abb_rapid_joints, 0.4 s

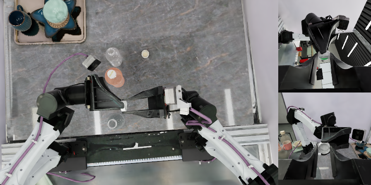R joints 35 64 35 61 -51 27, 174 -12 361, 0 94 33, 100 1 -2, 30. L joints -31 72 42 47 58 -106, 182 9 356, 1 -99 16, 2 16 99, 30. Camera 171 -45 931, 6 0 -100, -8 -100 -1
T_ROB_R: MoveAbsJ [34.6,64.4,35.4,61.0,-51.2,27.1], vmax, fine, tool0;
T_ROB_R: g_MoveTo 30.1;
T_ROB_L: MoveAbsJ [-30.7,71.9,42.1,46.6,57.9,-105.7], vmax, fine, tool0;
T_ROB_L: g_MoveTo 30.4;

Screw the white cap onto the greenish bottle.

T_ROB_R: g_MoveTo 69.1;
T_ROB_L: g_MoveTo 0.0;
